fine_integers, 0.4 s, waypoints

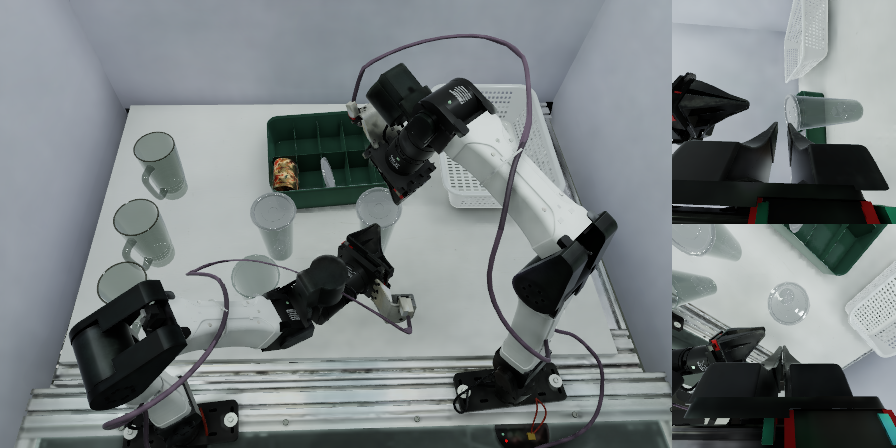R 286 -112 260, 29 20 -94, 56 -83 0, 2. L 250 -77 195, 60 -78 -15, -16 6 -98, 16. Camera -181 50 928, 53 -7 -84, -12 -99 1
28634,-11174,26040,-28621,-8707,-5225,182,25033,-7653,19504,-7828,19931,-17663,1630

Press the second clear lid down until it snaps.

30558,-10396,23304,-29041,-8702,-4214,120,24988,-7557,19704,-7914,19894,-17744,1504
